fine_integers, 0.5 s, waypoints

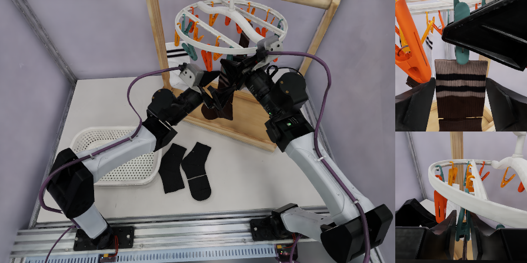R 365 -126 449, 80 54 27, 56 -83 -1, 18. L 356 -120 381, 51 -80 32, -85 -53 4, 70. Camera -126 -29 888, 52 -1 -85, -5 -100 -2
36461,-12637,44921,-15927,-4739,-20852,1833,35557,-12019,38090,13082,-6753,17785,7028

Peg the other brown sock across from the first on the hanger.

36525,-12534,44729,-16070,-4669,-20820,0,35533,-11785,39002,12827,-6565,17957,6544
